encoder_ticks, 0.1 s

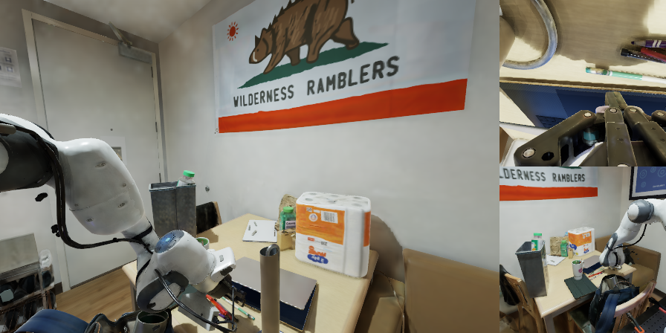R joints -14 44 3 -117 8 198 -29, 693 -158 59, 58 -13 -80, -4 98 -18, 3. Camera 300 -548 560, 75 65 -11, 66 -75 -2
1884,2549,2082,721,2144,4297,1716,3

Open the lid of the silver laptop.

1884,2605,2077,798,2134,4279,1707,2
